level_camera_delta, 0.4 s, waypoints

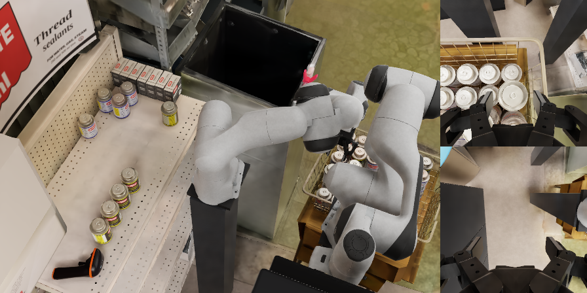R 306 1452 503, 0 100 2, 39 -1 92, 85. L 474 1876 1222, -18 90 -41, -87 5 50, 54. Camera 1762, 0 83 56, 100 0 0

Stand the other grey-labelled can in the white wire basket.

R500500500500500500501 L509460521507500502500
